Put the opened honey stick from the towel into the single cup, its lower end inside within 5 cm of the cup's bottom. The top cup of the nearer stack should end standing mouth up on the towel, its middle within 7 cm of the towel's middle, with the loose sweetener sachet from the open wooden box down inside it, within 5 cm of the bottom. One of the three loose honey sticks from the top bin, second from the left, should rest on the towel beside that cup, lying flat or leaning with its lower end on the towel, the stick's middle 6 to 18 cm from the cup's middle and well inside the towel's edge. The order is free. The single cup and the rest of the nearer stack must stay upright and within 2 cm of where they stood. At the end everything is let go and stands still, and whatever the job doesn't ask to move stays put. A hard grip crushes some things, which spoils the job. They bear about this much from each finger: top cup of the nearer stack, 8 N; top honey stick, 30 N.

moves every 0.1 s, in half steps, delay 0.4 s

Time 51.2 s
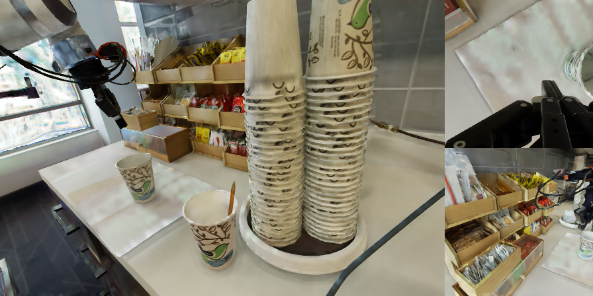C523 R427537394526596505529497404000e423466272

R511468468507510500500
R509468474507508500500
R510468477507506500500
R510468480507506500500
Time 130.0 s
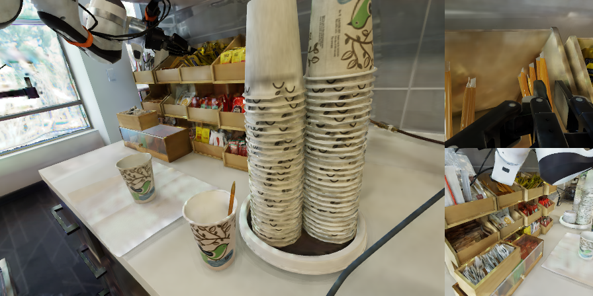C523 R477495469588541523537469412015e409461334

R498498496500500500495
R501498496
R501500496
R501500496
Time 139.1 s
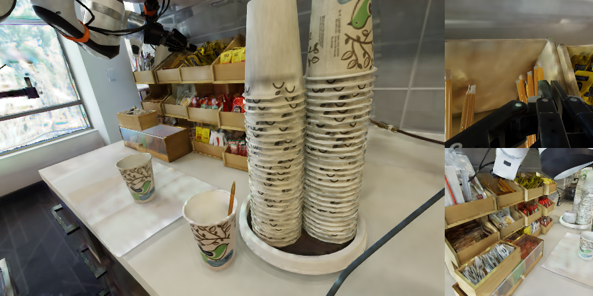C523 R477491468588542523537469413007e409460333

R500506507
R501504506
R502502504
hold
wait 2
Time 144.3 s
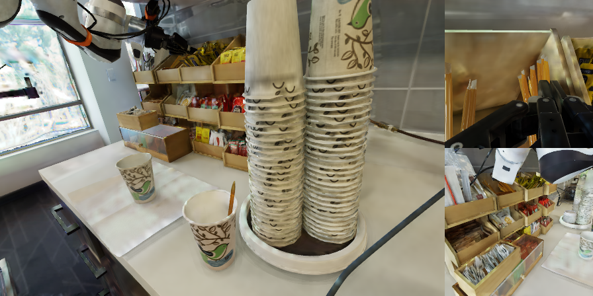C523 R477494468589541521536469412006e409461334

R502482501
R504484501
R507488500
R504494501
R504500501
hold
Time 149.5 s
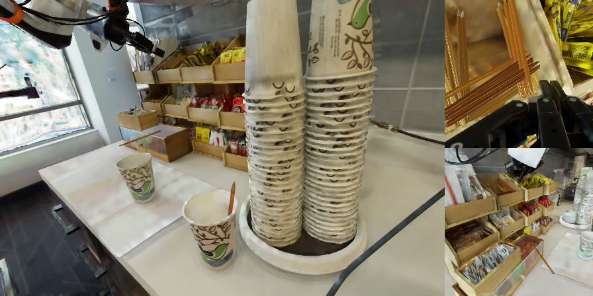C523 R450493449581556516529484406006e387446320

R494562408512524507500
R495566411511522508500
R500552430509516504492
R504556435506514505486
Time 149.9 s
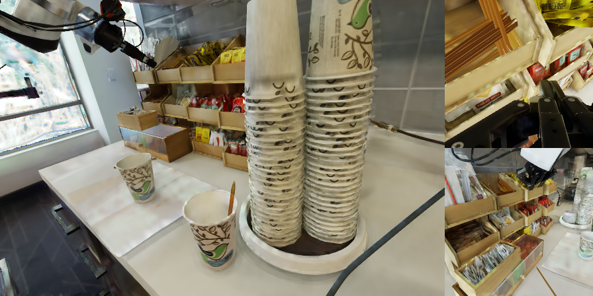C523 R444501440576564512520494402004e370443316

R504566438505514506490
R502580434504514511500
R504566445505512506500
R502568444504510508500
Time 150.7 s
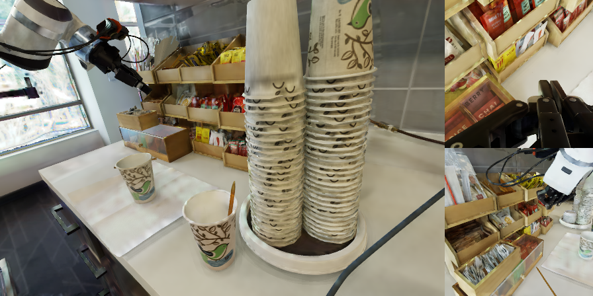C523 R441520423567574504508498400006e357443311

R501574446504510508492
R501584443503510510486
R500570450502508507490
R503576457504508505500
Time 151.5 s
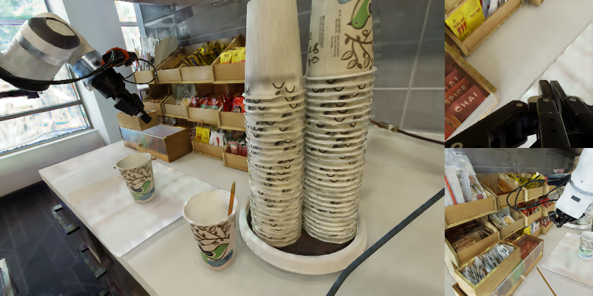C523 R439540411558582500501499400006e357442310

R511594486
R510606490
R506590492e597502521
R502588497505502504495
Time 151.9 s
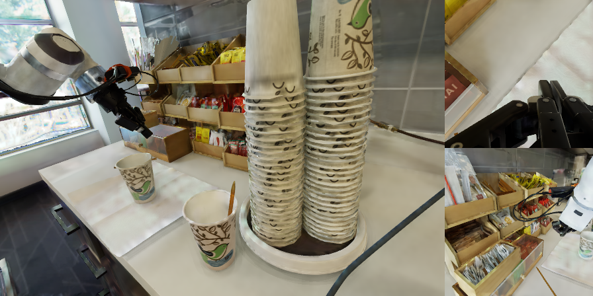C523 R438551407555583499499499400006e360442311

R503580500505502504514
R500574500
R500564500
R502554501503502502492
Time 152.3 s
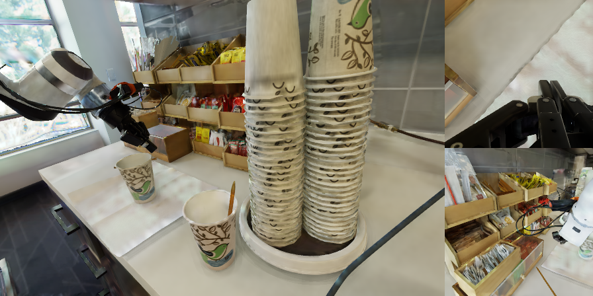C523 R440562405557582498499498400005e370442314

R503542502503502502486
R505530504502502501490
R502526504
R502524504
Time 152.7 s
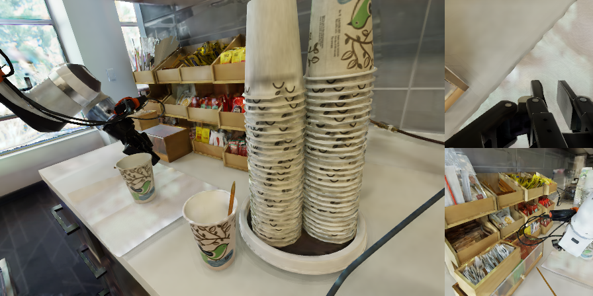C523 R440571404556583498499499400018e381443316

R502524504
R503526502
R503526502
R503520502
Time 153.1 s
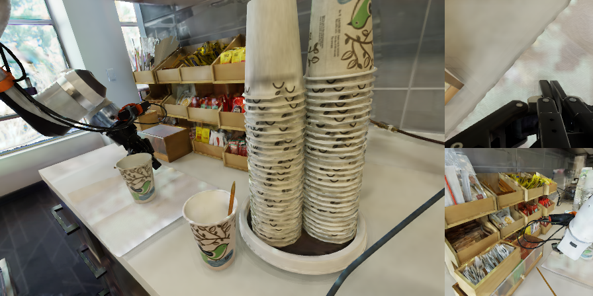C523 R440575404555584498498498400006e388445317

R502514504
R502510504504500498514
R502506504504500498512
R502506501504500498508
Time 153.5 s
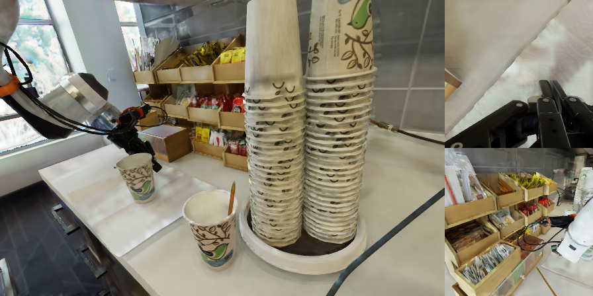C523 R440578404555584497498498400006e391446318

R502506501
R500506500
R500506500
R498506499
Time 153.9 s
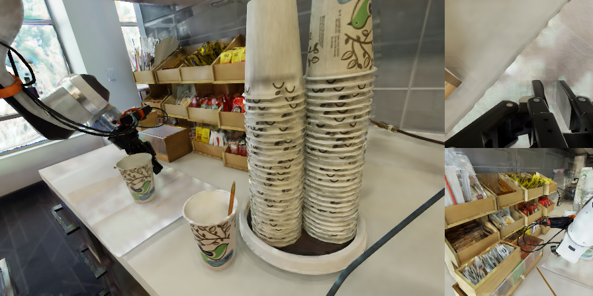C523 R440579404554584498498498400018e392446318

R498504499
hold
hold
hold
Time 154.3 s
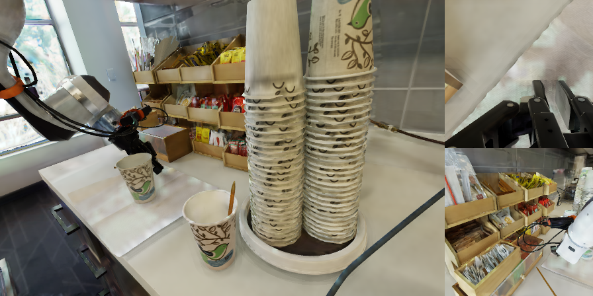C523 R441579405555583498498500400018e393447318

hold
hold
hold
hold
hold
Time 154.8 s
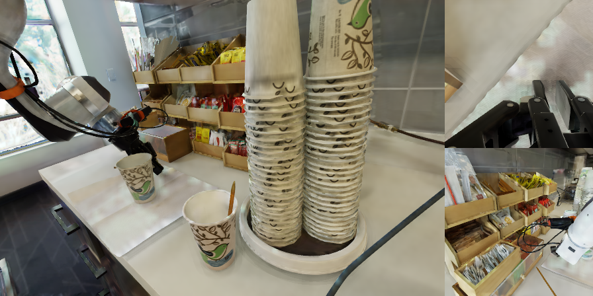C523 R440580405555584499498500400018e393447318

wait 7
R480462503
R458430506
R438424523498492499500
R428430533497484498500
R425448539496480499500
R425472543495476504508
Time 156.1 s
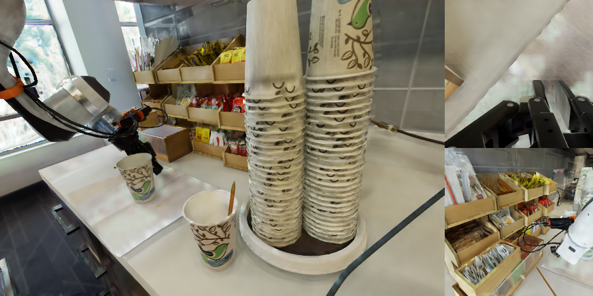C523 R439579405553585499497501400018e391446318

R426488552495476506508
R428498556494476508505
R441502551496480509500
R447504553494482511500
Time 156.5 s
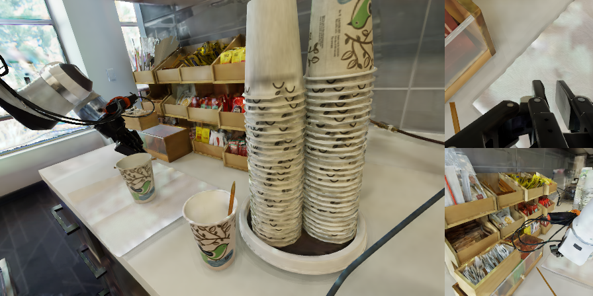C523 R428569412554584504504502400019e379443317

R456504552494484511500
R461504548494484511500
R465504543493486510500
R469504537494488508500
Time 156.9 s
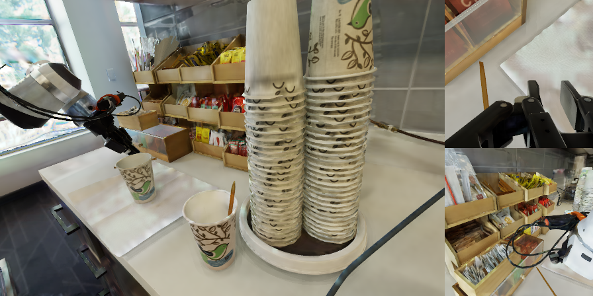C523 R418568418552585509515501401026e377443317

R474504531494492505500
R478502529494492505500
R480502527494494505500
R482500527494494505500
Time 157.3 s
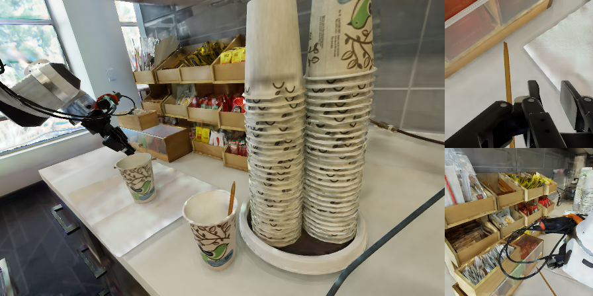C523 R413569423549586513522502403026e381444318

R482500527494494505500e531512516
R486500522495494504500e526510515
R490500517495496504500
R496500512495498504500
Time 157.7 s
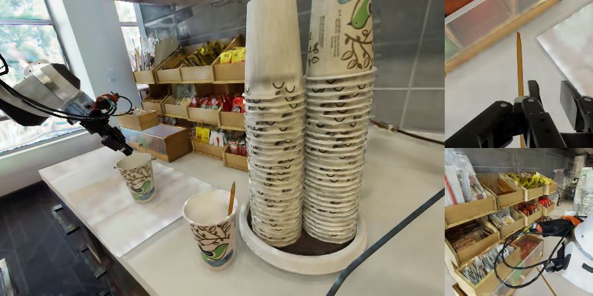C523 R410569426547587514525502403026e383445320

R500502510495498504500
R500502510495498504500
R500502510495498504500
R501502508
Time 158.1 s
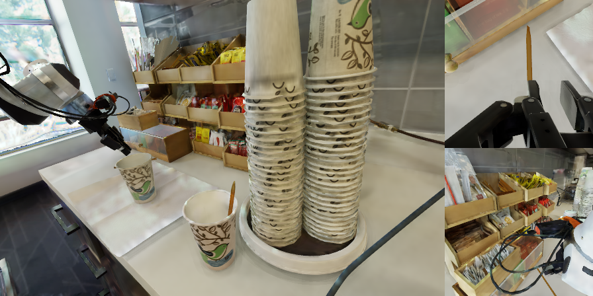C523 R408569427546587515527502404026e384445320

R498502506
R498502503
hold
hold
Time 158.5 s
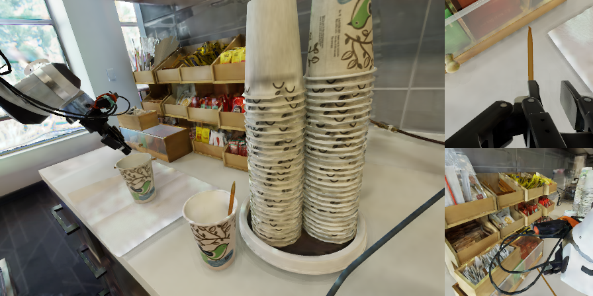C523 R408569428546588514528501404026e385445321

hold
R500496497
R500496497
R500496497
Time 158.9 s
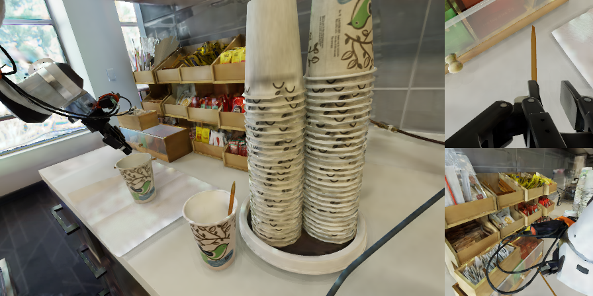C523 R408569429544589514528500404026e388446322

R502496497
R502496497
R510516503500500497491
R517532508500500497491
R519542514501500498495
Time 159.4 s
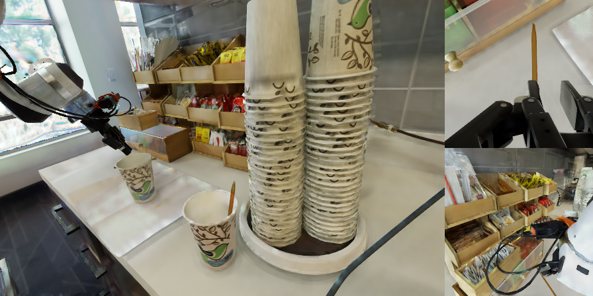C523 R408569429544589513528500404026e388446322

R516550519
R510552520
R507548520
R504542518
R502538517
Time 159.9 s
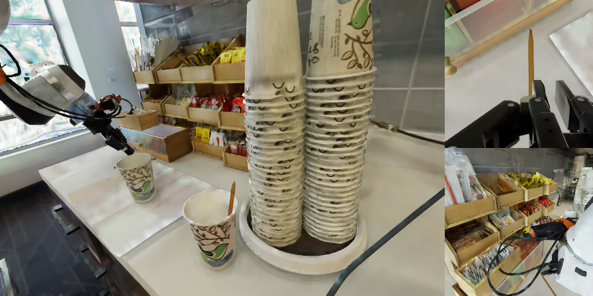C523 R410571429546588513529498404017e390447323

R501530516
R499530514
R498530513
R497530510
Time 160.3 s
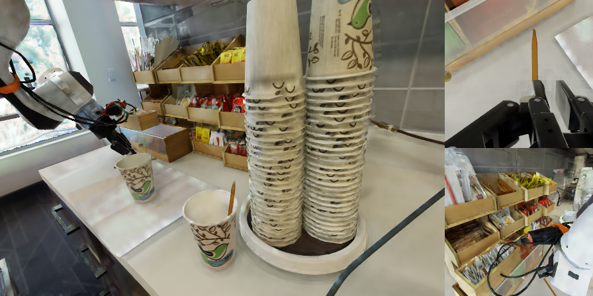C523 R412576430546588512529498404017e395450326

R497526510
R497520510
R497516510504502501490
R497514510504502501490
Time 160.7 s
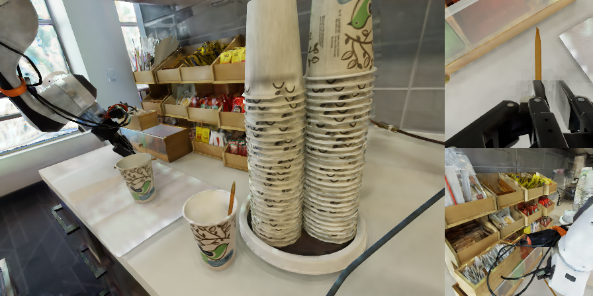C523 R412579430545588512529498404017e398452328

R497514510503500500493
R497514508
R496512505
R498506503
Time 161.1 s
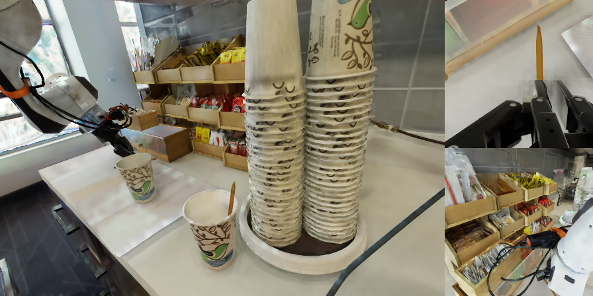C523 R412580431545588512529499404011e399453328

hold
hold
hold
hold
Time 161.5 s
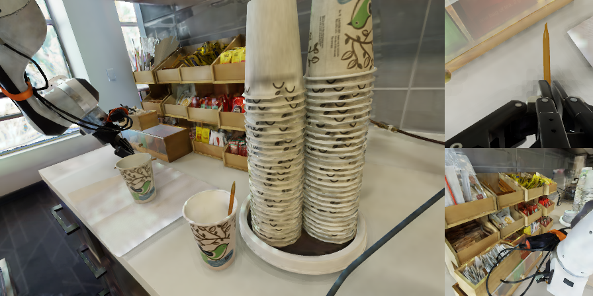C523 R412581432545588513529500404007e400454329

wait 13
R498496496
R498490493
R496484492
R494478491
R494478491
R497478490
R502478491
R504478491
R506478495
R504482498
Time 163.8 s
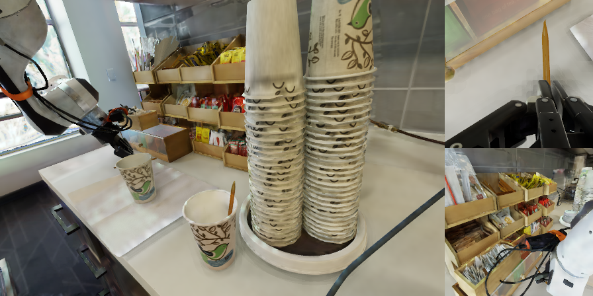C523 R411581432545588513529500404007e400454329

R503488500
R499496502
hold
R498504503
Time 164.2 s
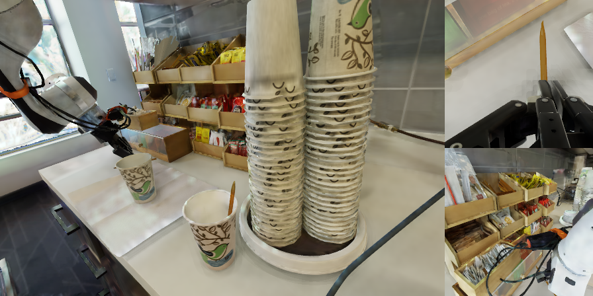C523 R411580431545588512528499404007e399453328

R499504504
R500504503
R500504503
R500504503
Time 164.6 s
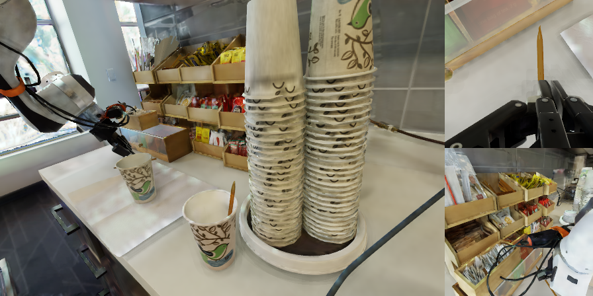C523 R411578431546588513529499404007e397451327

R500504503
R498504503
R498504503
R498504503500500503507
R498504503500502503507
R500504503502502501505
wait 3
R502498504
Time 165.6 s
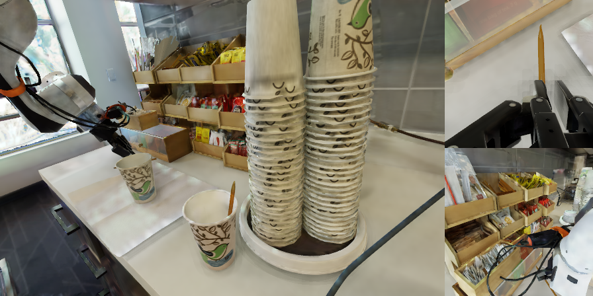C523 R411578431545588513529500404015e397452327

R502498504
R500498503
hold
R502504504
R504510505500498500500
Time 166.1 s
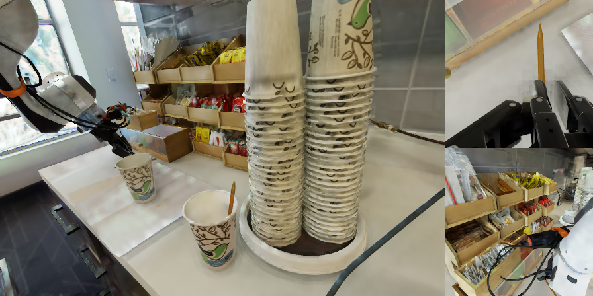C523 R411579431545588513528500404014e398452327

R507514508
R505518506
R502520507
R498516506
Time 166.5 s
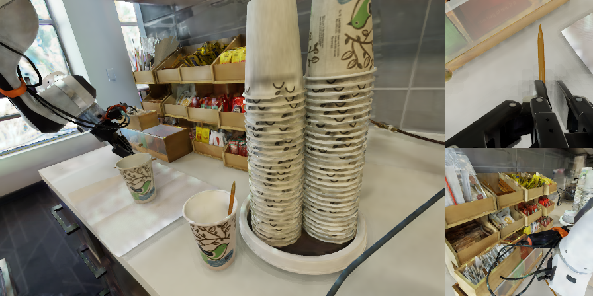C523 R411579431545588513528500404014e398452328

R495510506
R495504506500498497492
R496504505500498497492
R498504503500498497495
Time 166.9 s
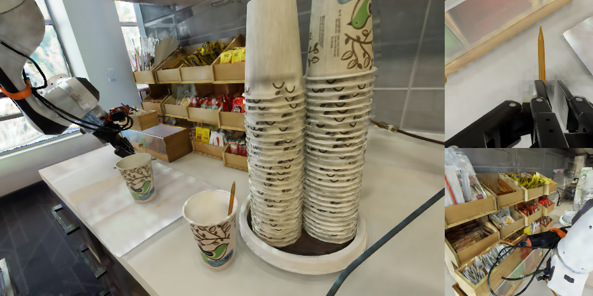C523 R413581431544589513528500404014e400453328

R497504500
R498504499
R500504497
R500504497
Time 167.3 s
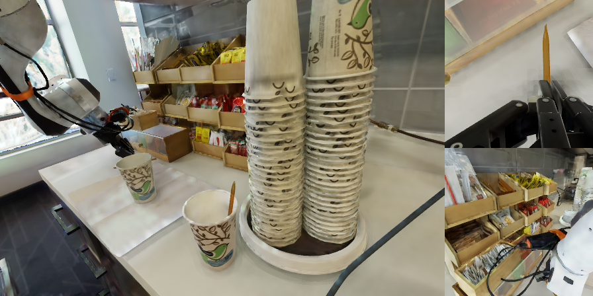C523 R412581432545588514529501404006e400453329

R501504496
R501504496
R501504496
R501504496
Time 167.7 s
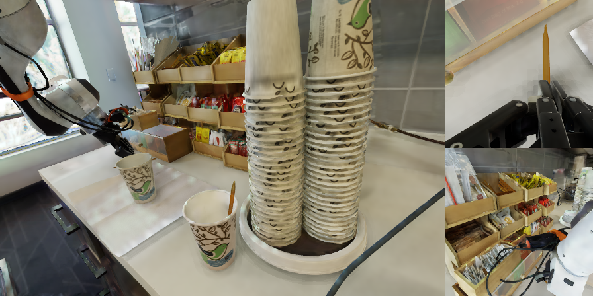C523 R412581432545588514529501404006e400454329

R501504496
R501504496
R501504496
R501504496
R501504496
R501504496
R501504496
R501504496
R501504496
R501504496
R501504496
R501504496
R499498494
R498492493
R498486493
R496478492
R496478492
R496478492
R496478492
R496478492
R499478494
R504480495
R506484495
R505490496
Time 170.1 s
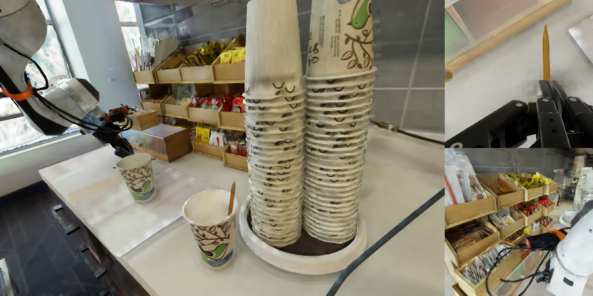C523 R411581432544589513528501404006e400453329

R501496498
hold
R498502503
R498504503
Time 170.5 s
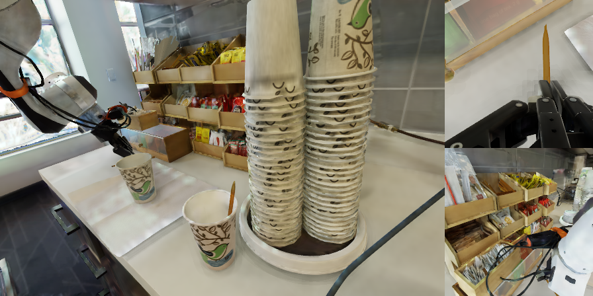C523 R411579431545588513529500404006e399452328

R499504504
R499504504
R499504504
R499504504
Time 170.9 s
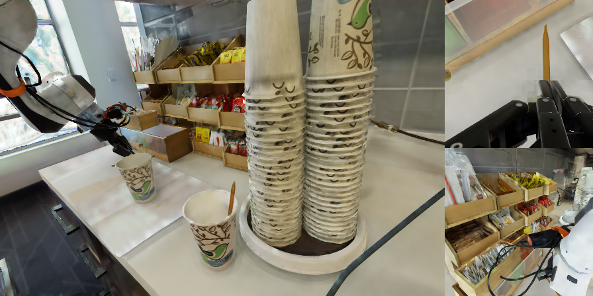C523 R412578431546588513529499404006e397451327

R499504504
R500504503
R500504503
R513498480499504502494
R527492455499508502514
R539488435500512500500
R547480421500514497500
R552478414499514494494
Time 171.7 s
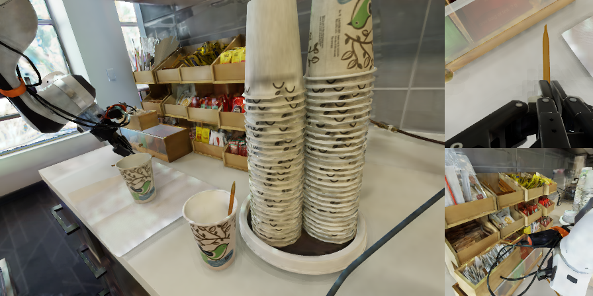C523 R412578431545588514529500404006e397451327

R553480413499514492486
R551484416499514492488
R548486423499514492500
R539488435499512492500
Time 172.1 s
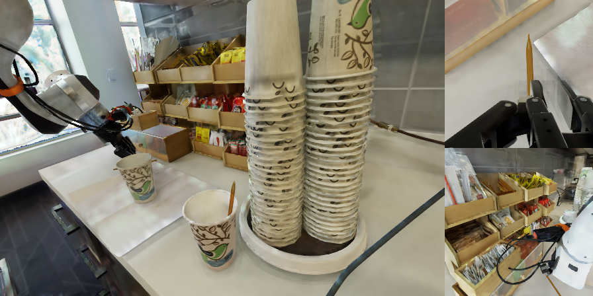C523 R417579424543590511523501403019e395449323

R534490448499508492500
R527494458499506494500
R524496465499504494500
R520498470
